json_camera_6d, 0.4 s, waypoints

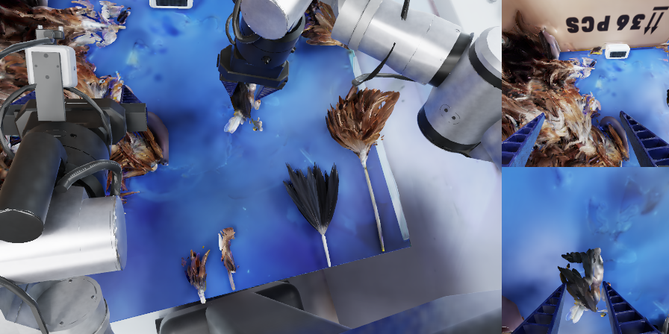R -12 -144 732, -22 22 95, 97 11 20, 50. L -234 -109 527, -21 -65 73, 97 -5 23, 103. Camera 711, 22 -23 -95
{"right": {"position": [-0.012, -0.144, 0.732], "rotation": [0.058, -0.969, 0.242, 0.974, 0.107, 0.197], "gripper": 0.050}, "left": {"position": [-0.234, -0.109, 0.527], "rotation": [0.112, -0.757, -0.644, 0.972, -0.053, 0.231], "gripper": 0.103}}

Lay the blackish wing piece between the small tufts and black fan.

{"right": {"position": [-0.009, -0.147, 0.712], "rotation": [0.049, -0.969, 0.242, 0.974, 0.100, 0.202], "gripper": 0.008}, "left": {"position": [-0.234, -0.109, 0.527], "rotation": [0.112, -0.757, -0.644, 0.972, -0.053, 0.231], "gripper": 0.103}}
